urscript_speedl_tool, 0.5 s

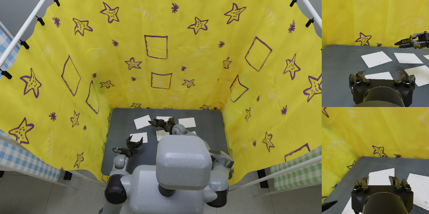R -85 1342 678, -69 51 52, 73 48 49, 60. L -197 1363 546, 25 47 85, 97 -15 -20, 89. Camera 1444, -1 86 52, 100 1 0

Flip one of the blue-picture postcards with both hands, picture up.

speedl(in_tool([-0.033, 0.030, 0.063, 0.00, 0.00, 0.00]), a=5) # right
rq_move(84) # right
speedl(in_tool([0.003, -0.018, 0.140, 0.00, 0.00, 0.00]), a=5) # left
rq_move(0) # left
